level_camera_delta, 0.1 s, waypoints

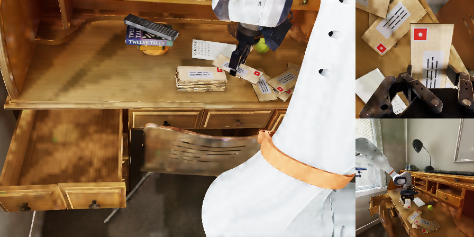R 268 626 763, 1 100 0, -52 0 -85, 69. Camera 713, 9 76 64, 99 -11 0

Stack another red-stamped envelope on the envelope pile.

R452500500500465501471
